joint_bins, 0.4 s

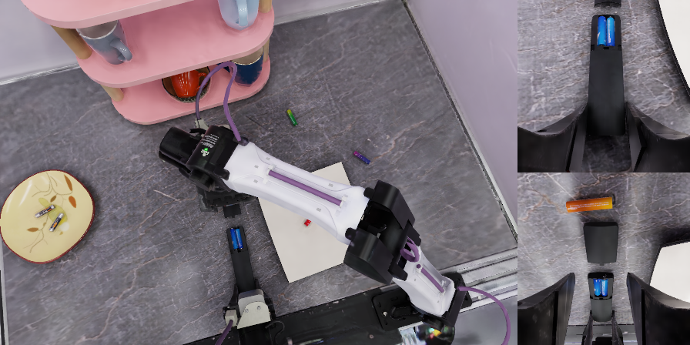R joints 46 136 123 -74 5 49, 300 35 56, 9 0 -100, -4 -100 0, 54. L joints -95 105 45 -35 -69 -96, 123 43 20, 93 -4 -37, -4 -100 1, 38. Camera 155 13 746, 27 -8 -96, -26 -97 1

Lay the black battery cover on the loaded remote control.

127 129 114 142 128 127 162 128 128 128 128 128 128 0
